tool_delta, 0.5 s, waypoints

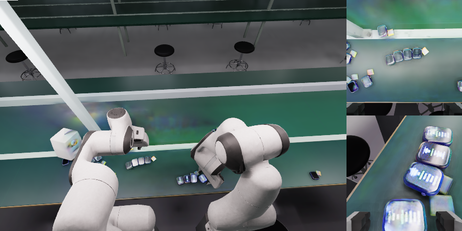R 182 1073 379, -33 92 -22, -49 3 87, 68. L -226 793 429, -2 100 0, 100 2 5, 78. Camera 1107, -1 78 63, 100 1 0

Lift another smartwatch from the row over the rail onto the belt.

R498501515498498498501
